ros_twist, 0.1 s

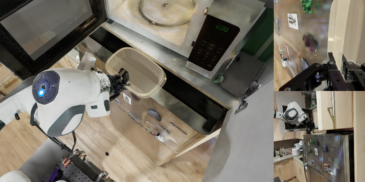R 536 -71 -35, 60 -8 -79, 79 -10 61, 14. Camera 297 -289 547, 37 26 -89, 58 -82 0

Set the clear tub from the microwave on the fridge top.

twist: {linear: {x: 0.000, y: 0.000, z: 0.000}, angular: {x: 0.00, y: 0.00, z: 0.00}}
gripper: {position: 0.053}
